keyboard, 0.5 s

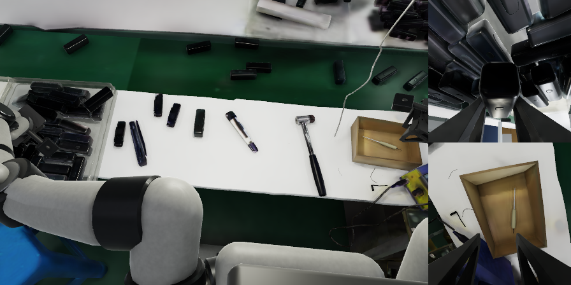R 534 723 392, -18 98 10, 42 -1 91, 44. L -546 762 418, -36 89 29, -61 1 -79, 31. Camera 878, 0 90 45, 100 0 0

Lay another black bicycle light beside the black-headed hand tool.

L> d10 s1 e1 x14
